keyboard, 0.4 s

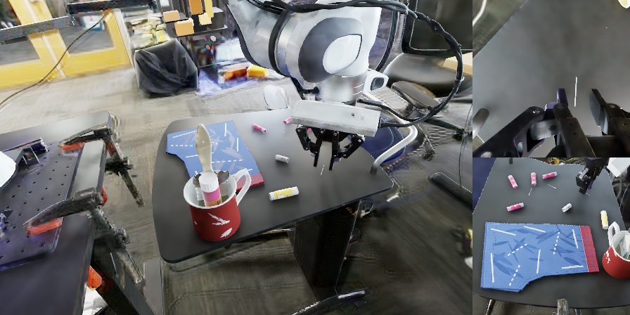R 167 391 462, -1 100 0, -90 -1 43, 28. Camera 414, -5 61 79, 100 9 0

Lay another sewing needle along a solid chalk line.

> f5 x1
